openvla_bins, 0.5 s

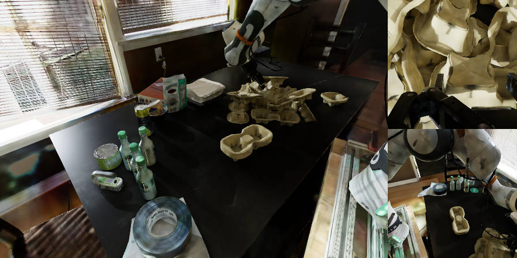R 345 -232 1007, 57 61 54, 20 54 -82, 80. Camera 540, -4 -81 -58

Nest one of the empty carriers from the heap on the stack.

128 128 128 129 128 128 59
